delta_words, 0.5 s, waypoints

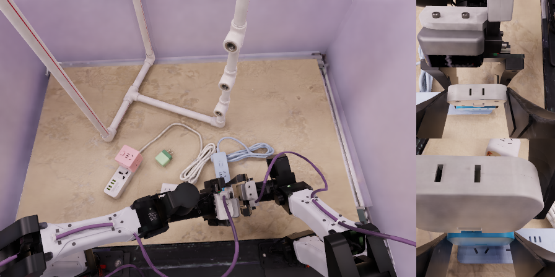R 58 845 184, -95 30 -9, -17 -24 96, 65. L 63 760 159, 90 38 23, 15 22 -96, 65. Camera 909, 0 91 41, 100 0 0

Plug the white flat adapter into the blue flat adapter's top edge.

R right 0 tipaway 0 close 14 L right 1 up 3 away 3 tipright 1 close 14
